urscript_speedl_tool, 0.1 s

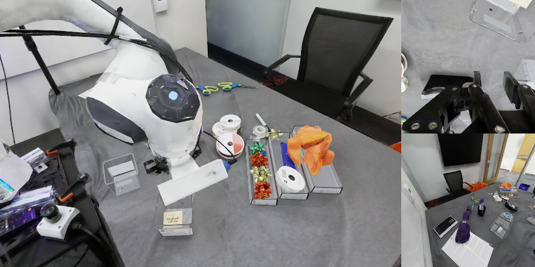R -103 463 400, -16 89 43, -91 3 -40, 35. Camera 620, -4 66 75, 100 7 0

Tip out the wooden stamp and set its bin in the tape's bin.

speedl(in_tool([0.121, -0.018, -0.069, 0.11, -0.25, 0.46]), a=5)
rq_move(156)
